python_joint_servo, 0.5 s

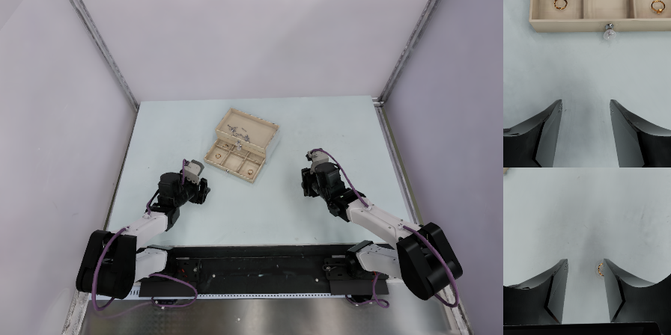R joints 27 66 28 1 8 8, 285 -176 84, 76 24 -61, 28 -96 -3, 38. L joints -10 68 15 20 16 10, 291 214 60, 76 -41 -50, -47 -88 0, 52. Camera -177 4 972, 51 2 -86, -1 -100 -3
right.servo_j([0.476, 1.153, 0.480, 0.013, 0.134, 0.148])
right.gripper.move(0.038)
left.servo_j([-0.175, 1.178, 0.269, 0.356, 0.276, 0.167])
left.gripper.move(0.052)

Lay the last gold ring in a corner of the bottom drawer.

right.servo_j([0.335, 1.140, 0.316, 0.198, -0.004, -0.001])
right.gripper.move(0.039)
